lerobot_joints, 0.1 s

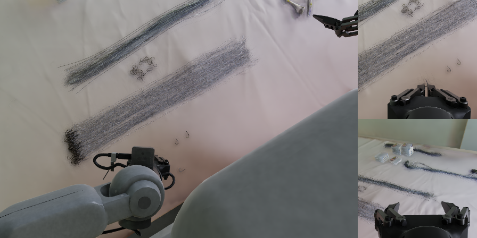R joints 84 -74 -85 117 3 -30 -79, 299 -454 226, 76 29 -58, 37 -93 1, 89. L joints 5 -54 86 -123 -103 17 -67, 232 21 33, 29 -20 -94, -57 -82 0, 7. Camera 116 17 1091, 15 -9 -98, -52 -85 0
{"right_j1.pos": 83.8, "right_j2.pos": -74.1, "right_j3.pos": -85.0, "right_j4.pos": 117.3, "right_j5.pos": 3.4, "right_j6.pos": -30.4, "right_j7.pos": -78.7, "right_grip.pos": 100, "left_j1.pos": 4.7, "left_j2.pos": -54.2, "left_j3.pos": 85.6, "left_j4.pos": -122.7, "left_j5.pos": -103.1, "left_j6.pos": 16.6, "left_j7.pos": -67.3, "left_grip.pos": 8}

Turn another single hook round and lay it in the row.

{"right_j1.pos": 83.8, "right_j2.pos": -74.1, "right_j3.pos": -85.0, "right_j4.pos": 117.3, "right_j5.pos": 3.4, "right_j6.pos": -30.4, "right_j7.pos": -78.7, "right_grip.pos": 100, "left_j1.pos": 8.9, "left_j2.pos": -56.0, "left_j3.pos": 83.1, "left_j4.pos": -121.6, "left_j5.pos": -105.1, "left_j6.pos": 8.8, "left_j7.pos": -73.6, "left_grip.pos": 5}
